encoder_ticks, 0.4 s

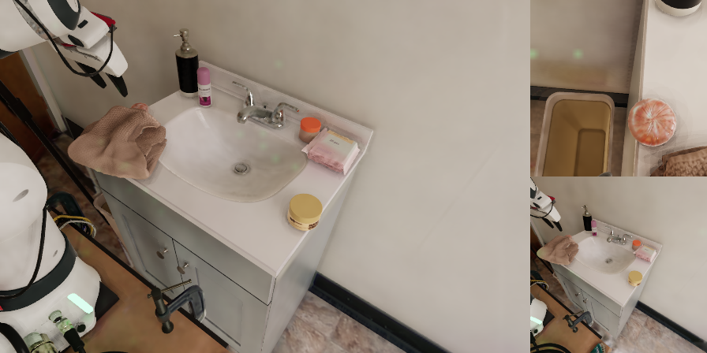R joints -2 -11 41 -153 -17 161 97, 382 281 112, 35 3 -94, 8 -100 0, 71. Camera -34 -413 540, 62 34 -70, 54 -84 7
2026,1925,2514,302,1853,3875,3149,71

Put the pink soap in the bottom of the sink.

1919,2053,2549,361,1611,3911,3242,70
